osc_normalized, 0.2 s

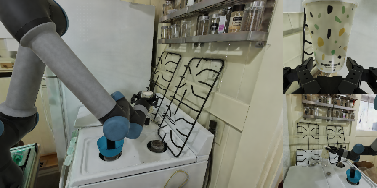R 646 104 225, 66 71 24, -74 67 4, 70. Camera 234 -558 478, 47 83 -31, 88 -48 5

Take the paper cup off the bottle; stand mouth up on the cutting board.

[0.009, 0.011, -0.018, 0.000, 0.000, 0.000, -0.65]
